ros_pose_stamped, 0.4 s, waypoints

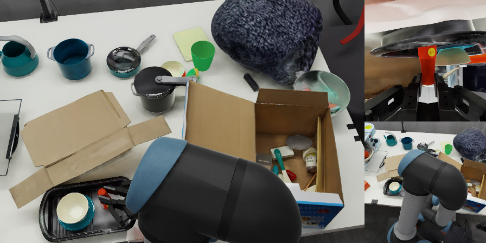R 432 204 75, 47 84 -28, -86 50 7, 19. Camera 3 67 1052, 54 -7 -84, -12 -99 0
pose: {position: {x: 0.4318, y: 0.2038, z: 0.0754}, orientation: {x: -0.382, y: 0.702, z: 0.322, w: 0.507}}
gripper: {position: 0.0191}

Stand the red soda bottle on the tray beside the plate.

pose: {position: {x: 0.4318, y: 0.2038, z: 0.0774}, orientation: {x: -0.382, y: 0.702, z: 0.322, w: 0.508}}
gripper: {position: 0.0451}
